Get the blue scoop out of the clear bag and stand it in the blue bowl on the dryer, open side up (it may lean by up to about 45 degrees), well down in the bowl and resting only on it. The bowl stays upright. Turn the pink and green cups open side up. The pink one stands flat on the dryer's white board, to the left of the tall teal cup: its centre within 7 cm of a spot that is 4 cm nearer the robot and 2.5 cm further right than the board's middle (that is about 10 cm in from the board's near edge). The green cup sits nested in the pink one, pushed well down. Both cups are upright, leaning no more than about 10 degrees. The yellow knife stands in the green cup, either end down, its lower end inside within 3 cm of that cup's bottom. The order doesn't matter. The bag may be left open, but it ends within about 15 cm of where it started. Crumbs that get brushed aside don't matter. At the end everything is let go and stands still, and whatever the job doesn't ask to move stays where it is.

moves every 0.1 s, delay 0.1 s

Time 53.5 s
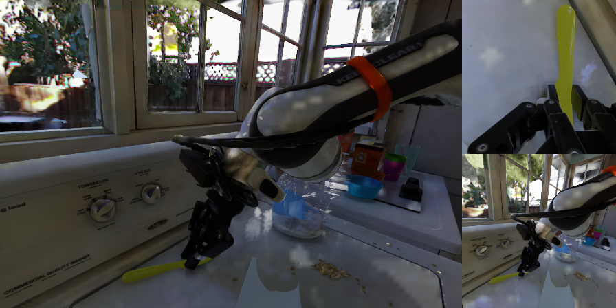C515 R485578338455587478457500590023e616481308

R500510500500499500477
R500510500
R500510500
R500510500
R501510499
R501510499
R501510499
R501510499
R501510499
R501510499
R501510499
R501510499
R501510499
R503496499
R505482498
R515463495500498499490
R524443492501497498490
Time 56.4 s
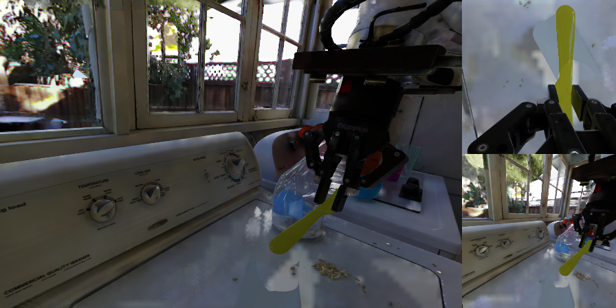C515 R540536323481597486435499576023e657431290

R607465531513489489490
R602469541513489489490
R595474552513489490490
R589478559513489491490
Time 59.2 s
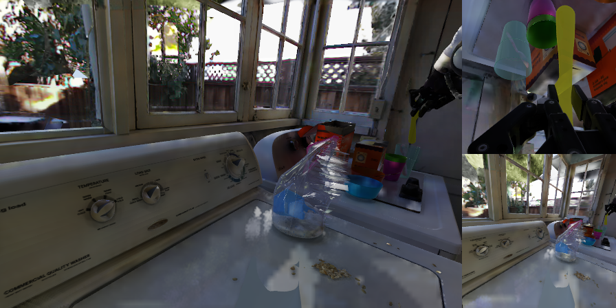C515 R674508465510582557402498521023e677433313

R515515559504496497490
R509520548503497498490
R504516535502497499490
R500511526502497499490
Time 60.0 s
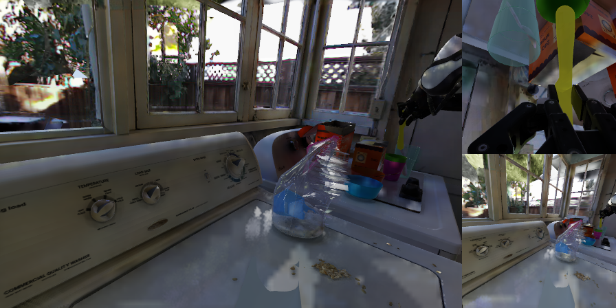C515 R680518484511579560402501517023e673445331

R499492504
R500493503
R500496501
hold
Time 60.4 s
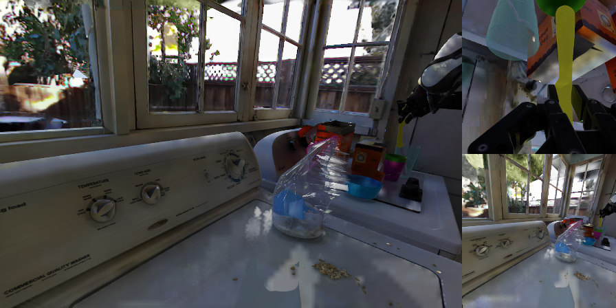C515 R680516485510579561401501516023e673445331

hold
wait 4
R500505502
R501510505501501500490
R501517507
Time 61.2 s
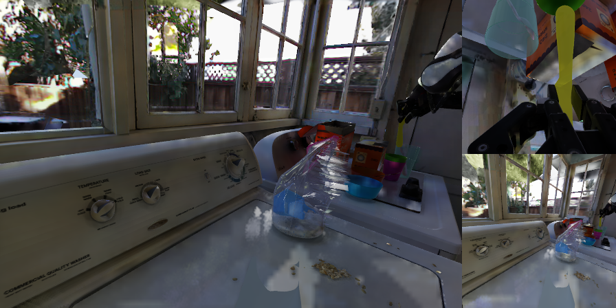C515 R680516486510579561401500516023e674445332

R501522509
R501527508
R501529507
R501531506
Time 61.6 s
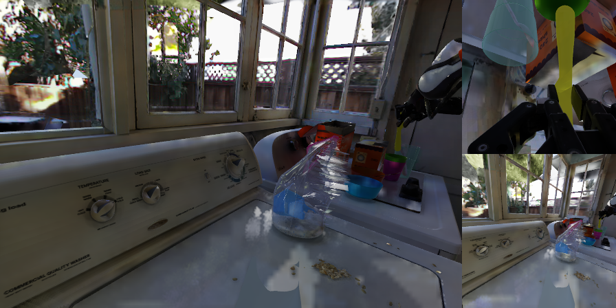C515 R680522487510579561401500516023e673447334

R501532504
R500534500
R500535497
R500535496
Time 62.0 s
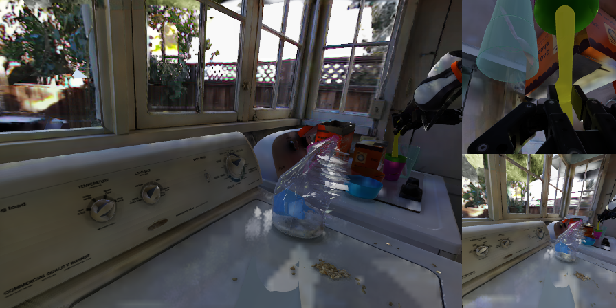C515 R680531487510578561401500516023e672450336

R500534495
R500529495
R500525495
R500520496
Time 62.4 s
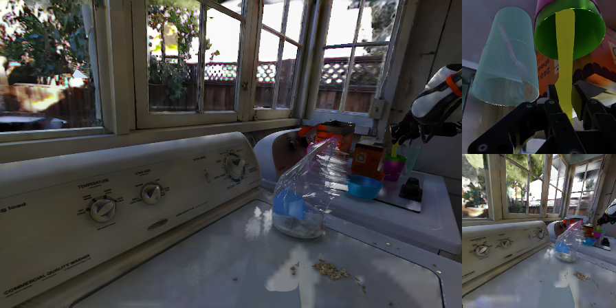C515 R680540486510578561401500516023e671453338

R500516496
R500510497
R500506498
R500503499501500500522
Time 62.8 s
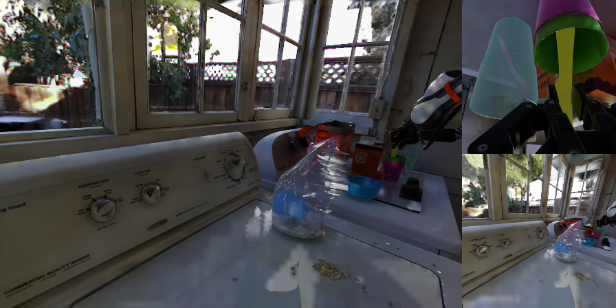C515 R680544485510578561401501516023e671454339

R500502499501500500522
R500503499501500500522
R500503499500500500515
R500502499500500500507
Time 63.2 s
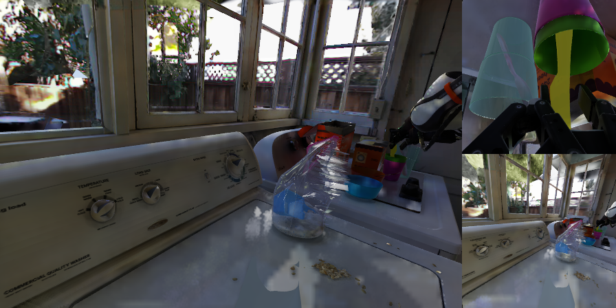C515 R680545485510578562401500516042e671454339

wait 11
R499489493
R498477486
R493463473499498500500
R488451460497496499500
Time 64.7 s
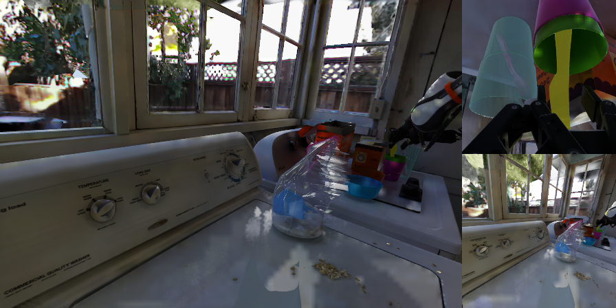C515 R679543485510577563401500516045e671453338

R472449444492488498490
R459453431486481496490
R447460422481473495482
R439465418479469494490
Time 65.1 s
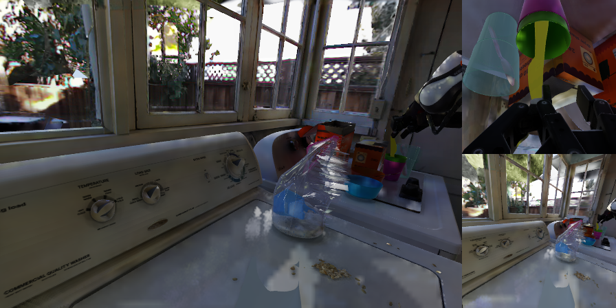C515 R670530475504580560400502505034e672443328

R436469418479466493483
R437472420480465493491
R437476423481465492486
R437479427482466492493
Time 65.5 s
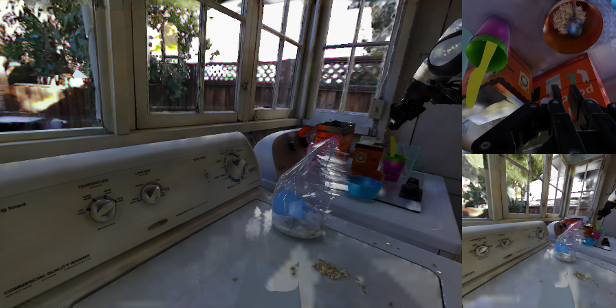C515 R648520454491590542405505470015e675434315

R435484431483466493490
R433486436484467493495
R431489442485467493493
R429492446486467493500
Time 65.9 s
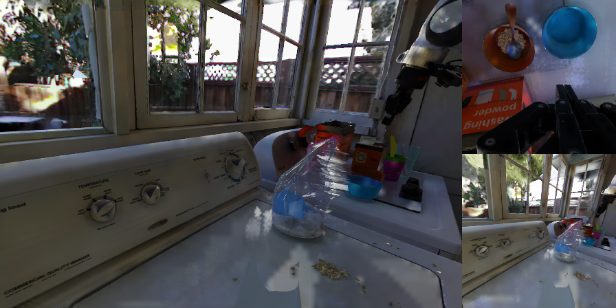C515 R625516434486596522422503438005e674431309

R428495450488467493495
R426499455489468494500
R424504460490469494500
R423508463490469494500
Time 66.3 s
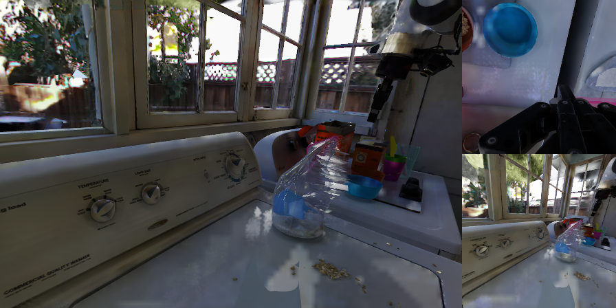C515 R604514418486599508444499417001e670431308

R425509467491470494500
R428509470491471494500
R437508475493475494500
R444506480494477494500
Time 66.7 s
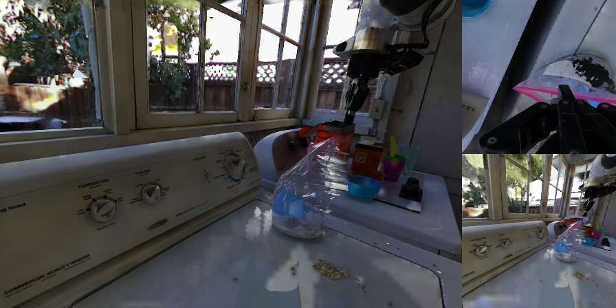C515 R577516403490599495477492403000e660437314

R456505487495481494500
R465504492497485494500
R476503498498489494500
R485503501499492494500
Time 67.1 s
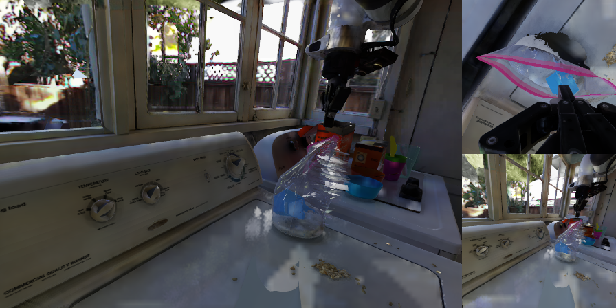C515 R562518395493599487497487401000e651445319

R494502505500495495500
R500501507501498495500
R504500507502499495500
R506500506502500495500
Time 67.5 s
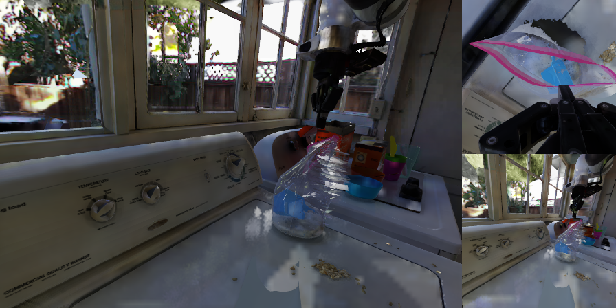C515 R557518394495599485502485401000e647449321

R507500505502500495500
R507501504501500495500
R505501504501500496500
R502501503
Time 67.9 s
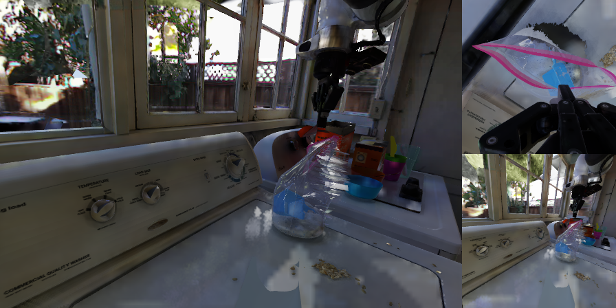C515 R558518395497599486503486401000e647450321

R501501503
hold
hold
hold
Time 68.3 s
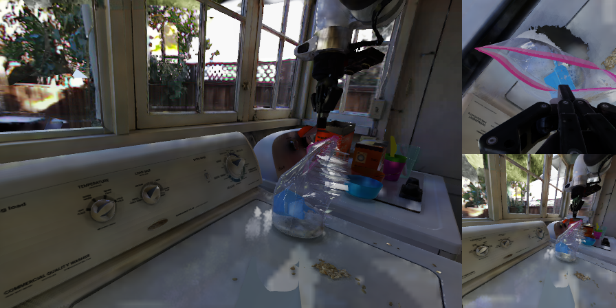C515 R559518396499599487503487401000e646451322

hold
hold
hold
hold
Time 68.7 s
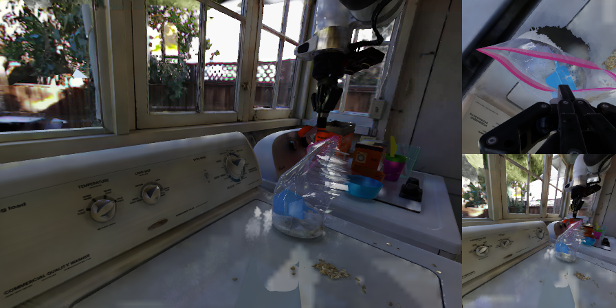C515 R559518396499599487502487401000e646451322

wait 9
R500510499
R500520499500501500500
R499530499
R498536501
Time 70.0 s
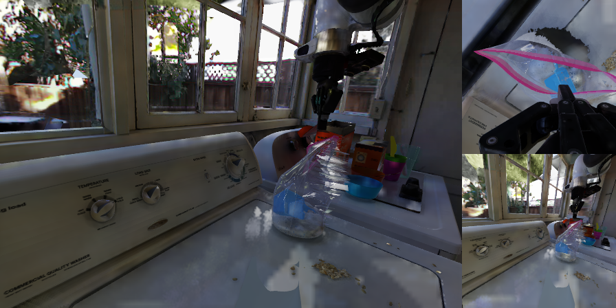C515 R559520395500599486502486401000e646451322

R498537501
R497537501
R497536501
R497536501
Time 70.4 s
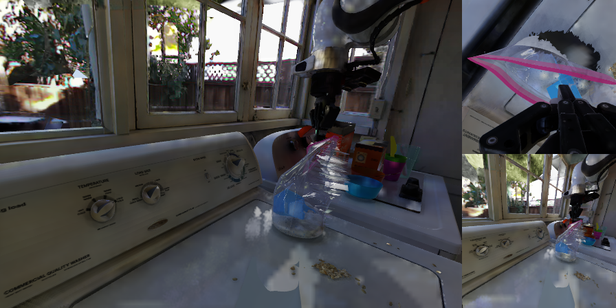C515 R560530395500599486501486401000e646451322

R497536501
R498537501
R509532500504499503500
R520527499506498503500
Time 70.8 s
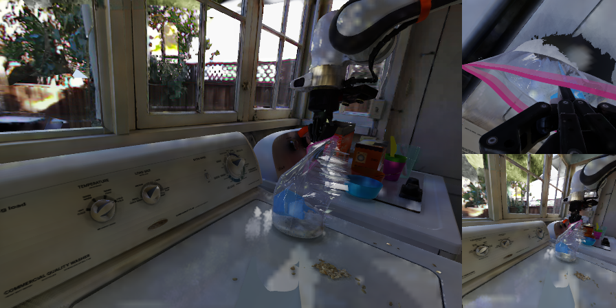C515 R560540394500599486500486401000e646451322

R533520497508497503500
R543511494510495503500
R538503491511493504500
R530500488511491505500
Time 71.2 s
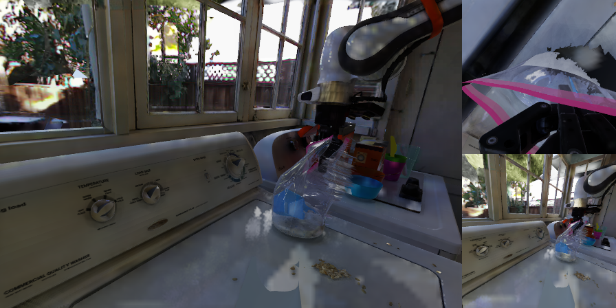C515 R566548395498600492500492400000e648447320

R504496486507491507514
R482495487505491507506
R463494488503490508507
R450495490501490509500
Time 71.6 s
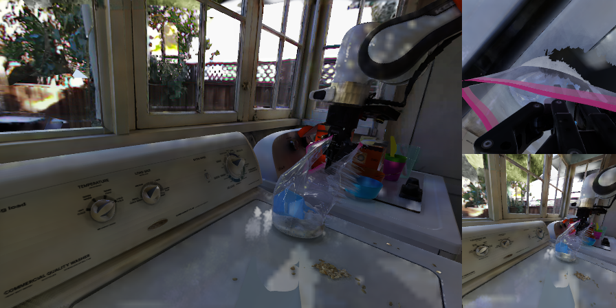C515 R568548393494600499506499400008e652442315

R444495492500491509507
R440497496500491510505
R446503496503490513513
R452509494506489517510
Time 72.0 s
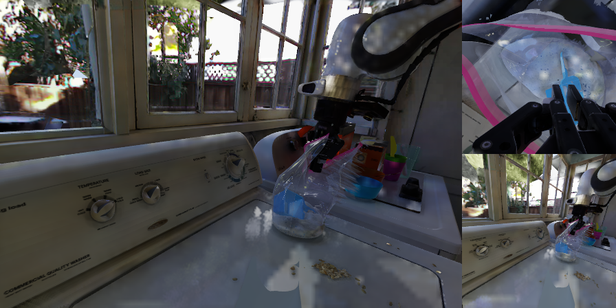C515 R555545388488599500513501401014e650443315

R467514490510488520518
R482517486513487521510
R495516483513488519515
R504510482512490516507
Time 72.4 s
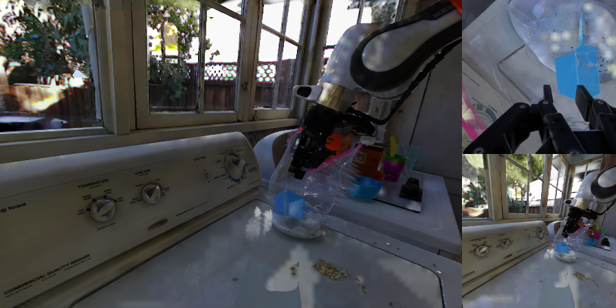C515 R543550387470595507522514403033e649444315

R508502484509492512508
R508497487507494510500
R507495490505495507500
R505495494503497504500
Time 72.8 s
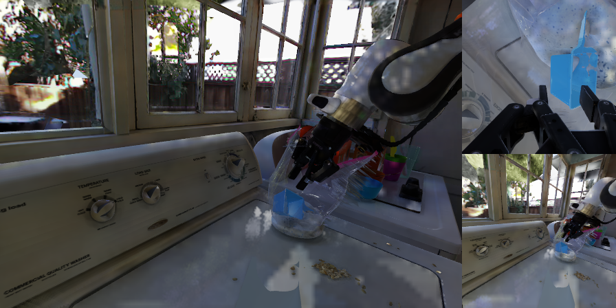C515 R543553383459590513525525407042e652441313

R504494496502498503500
R502493498502498502500
R502493498502498502500
R501494498502498502500
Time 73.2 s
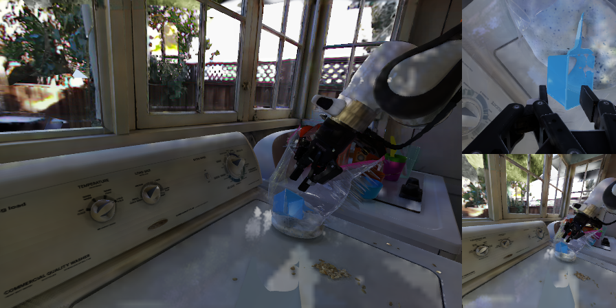C515 R544553382458590514526526407042e653441313

R502495498
R502497499
R501498500
hold
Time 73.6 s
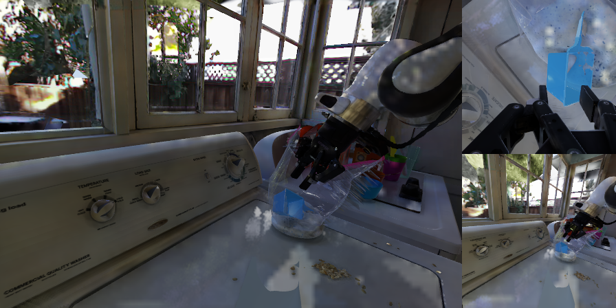C515 R545552382456589514527528408042e654440312

hold
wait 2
R497508501501503502500
R495515501502506504500
R492521501502506504500
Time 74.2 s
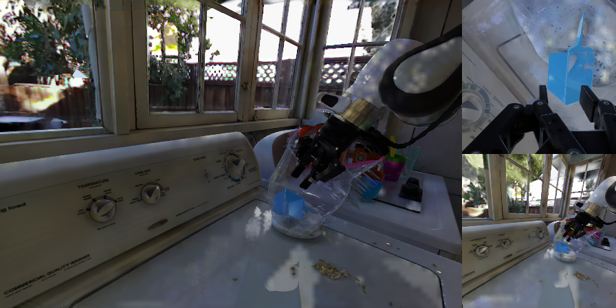C515 R545552382455588516526529408042e654440312

R489525501501506503500
R488522501500505502500
R488520503500504501500
R488517505499503501500
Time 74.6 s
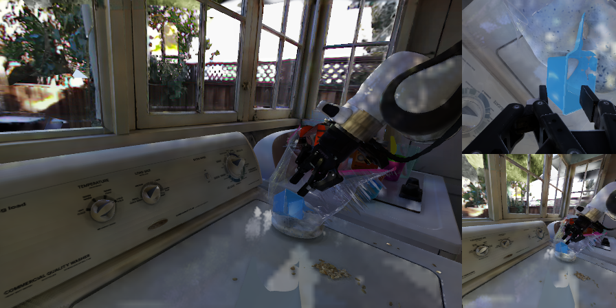C515 R544556382453586519522532408042e652441314

R488515507
R488514508
R488512507
R487512507
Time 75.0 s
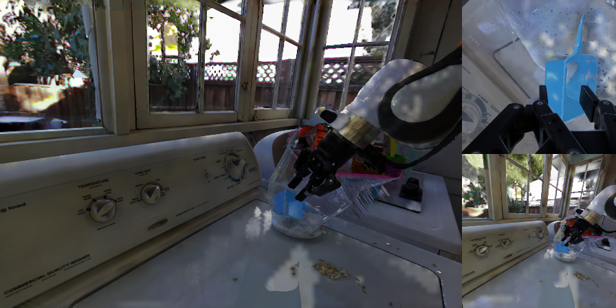C515 R543559382453586519521532408042e650443315

R486513507
R486513507
R487511507
R488509506
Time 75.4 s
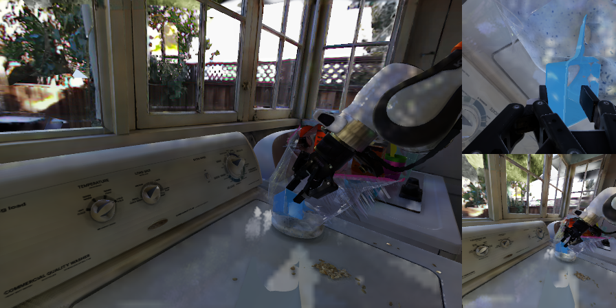C515 R542561382453586519521532408042e649444316

R489507506500502500460
R490506505500502500460
R490506505500502500461
R492506505500502500470
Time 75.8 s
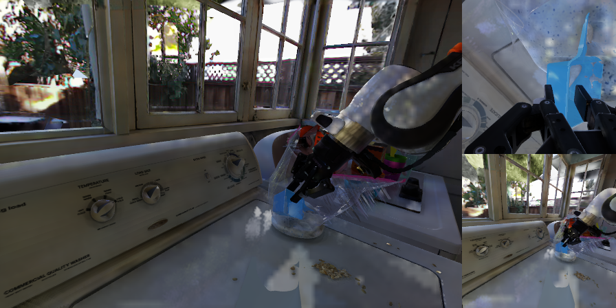C515 R541562383453586519520532407026e648445316

R494505504500501500479
R497503504501500499488
R501503500
R503503499
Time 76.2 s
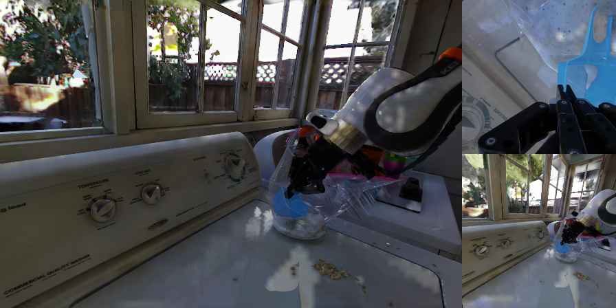C515 R539563384452586520519532407002e647447317

R504503499
R504503499
R504503499
R504503499
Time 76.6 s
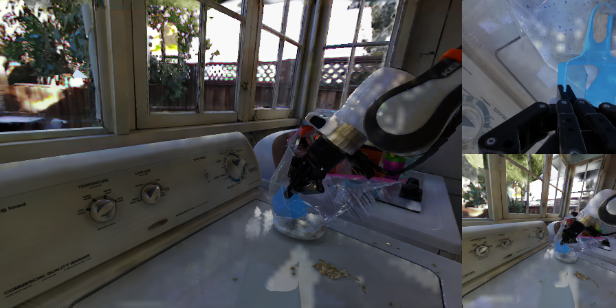C515 R539563384453586520519533408002e646447317

R504503499
R504503499
R504503499
R504503499
R504503499
R504502499
R504502499
R504502499
R504502499
R507492498
R510482496
R515469495
R518456495499501499498
R523442500498503497498
R528433504496505494498
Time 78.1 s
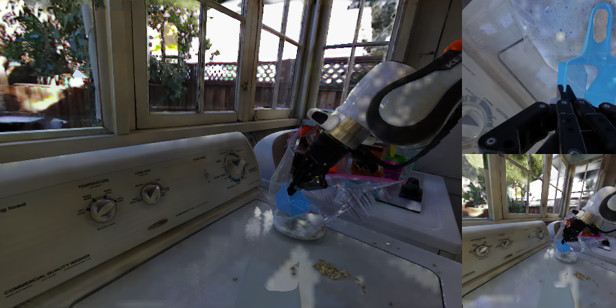C515 R541559385455587520520531407002e649444315

R534429514494509490498
R535428522493511487498
R535431529492513486498
R534435532492514485498
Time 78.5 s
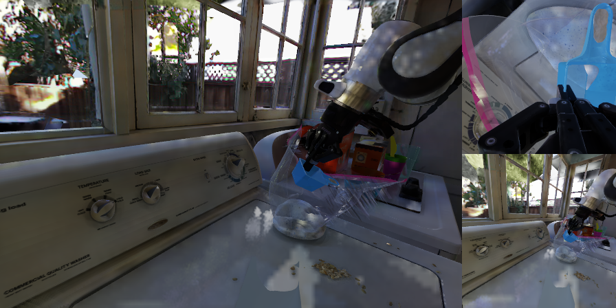C515 R552543391468593517515522404002e655438310

R537447535492513486498
R539456536492512486498
R543470535492511488498
R545482536493510490498
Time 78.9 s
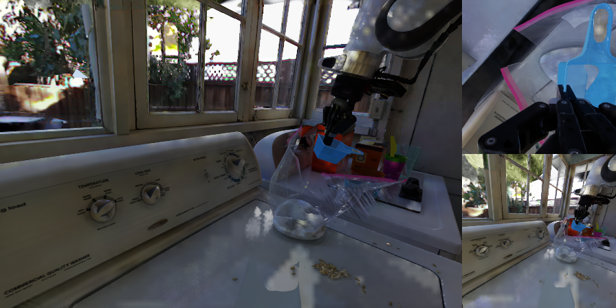C515 R568529401487598511504512401002e658436310

R547493536494508491498
R548500536495507492498
R548502534495506493498
R548502533495505493498
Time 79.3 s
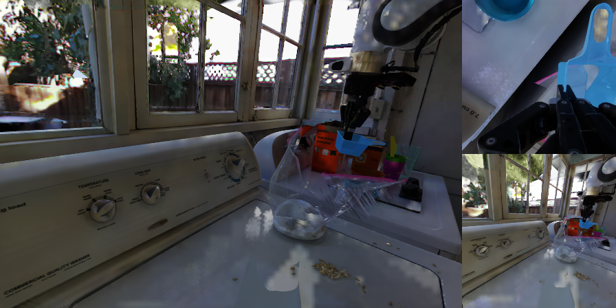C515 R588528412500600505493505400002e659438315

R548500533495505494498
R548500534495504494498
R545503535495503494498
R542508536495502495498
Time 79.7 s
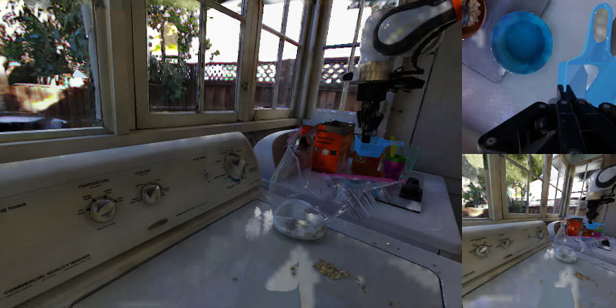C515 R608530422511599499483501401002e659442320

R530516536496500497498
R520523536497499498498
R507524531498497500498
R498524527498496501498
